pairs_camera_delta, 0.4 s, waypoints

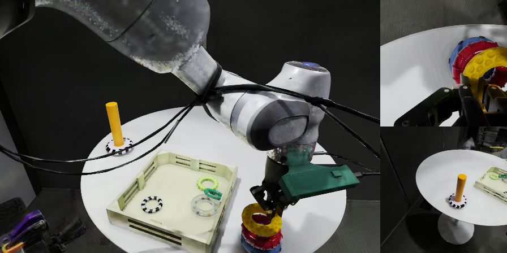R 194 202 573, 1 88 47, -97 11 -20, 15. Camera 548, 0 -88 -48

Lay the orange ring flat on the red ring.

position x=+6 y=+16 z=+12 rotation rx=+0.2 ry=-1.6 rz=-0.1 grip=-15
